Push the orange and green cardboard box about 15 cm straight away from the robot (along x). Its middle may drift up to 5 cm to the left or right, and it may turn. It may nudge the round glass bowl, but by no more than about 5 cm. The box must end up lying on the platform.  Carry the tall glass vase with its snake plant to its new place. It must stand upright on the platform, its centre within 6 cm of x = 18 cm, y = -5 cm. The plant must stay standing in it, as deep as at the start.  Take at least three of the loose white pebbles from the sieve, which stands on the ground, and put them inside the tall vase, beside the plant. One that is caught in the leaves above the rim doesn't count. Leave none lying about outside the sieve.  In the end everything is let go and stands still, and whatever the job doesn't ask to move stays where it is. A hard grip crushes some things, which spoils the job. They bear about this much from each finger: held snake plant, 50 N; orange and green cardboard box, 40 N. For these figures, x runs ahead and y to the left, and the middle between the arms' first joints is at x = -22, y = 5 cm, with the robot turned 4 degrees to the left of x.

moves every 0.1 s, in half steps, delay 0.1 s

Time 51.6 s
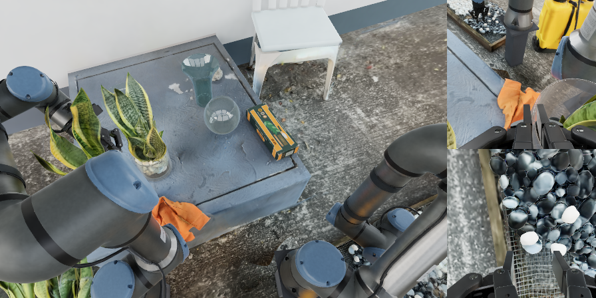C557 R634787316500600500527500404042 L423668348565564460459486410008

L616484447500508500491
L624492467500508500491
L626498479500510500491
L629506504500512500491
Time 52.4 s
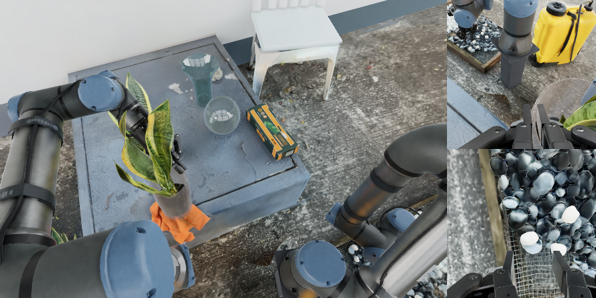C557 R634787316500600500527500404042 L468667342559565452447486416008

L610532563499516499491
L606536570499516499491
L605536574499514499491
L603536576500516500491
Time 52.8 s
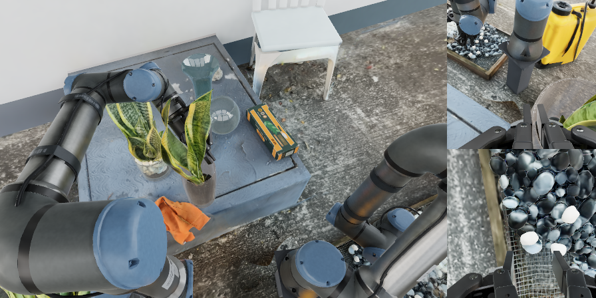C557 R634787316500600500527500404042 L490674355553564445438486423008

L602536574500516500491
L602536574500516500491
L600538573500516500491
L595536570500514500491
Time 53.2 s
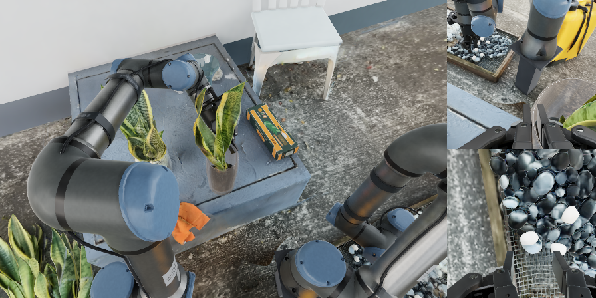C557 R634787316500600500527500404042 L509680368547564440430486430009

L586534564500514500491
L568536551500510500491
L556538541499508499491
L533546523500504497491
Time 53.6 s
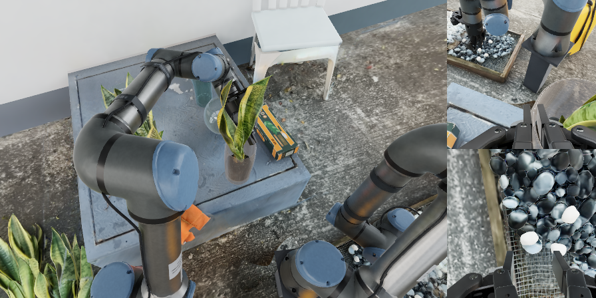C557 R634787316500600500527500404042 L521686377543564437425486435009

L521548516
L507548504502500493491
L503544503500500492491
L501532501500500492491
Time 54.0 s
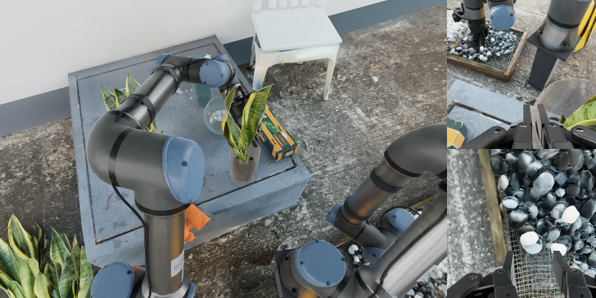C557 R634787316500600500527500404042 L524694379543564436424488436009

L500524503
L500516503
L500516503
L500512503
